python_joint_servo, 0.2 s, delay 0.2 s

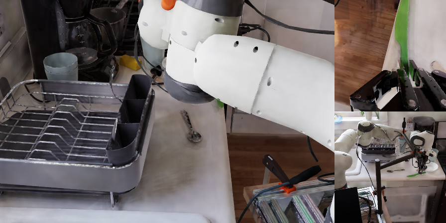R joints -33 80 -78 -83 69 93 -22, 653 69 25, -18 -11 -98, -1 99 -11, 16. Camera -437 420 669, 82 -17 -55, -20 -98 0
arm.servo_j([-0.581, 1.401, -1.367, -1.454, 1.213, 1.627, -0.390])
arm.gripper.move(0.016)

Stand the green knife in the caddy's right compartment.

arm.servo_j([-0.583, 1.415, -1.398, -1.428, 1.207, 1.601, -0.357])
arm.gripper.move(0.000)
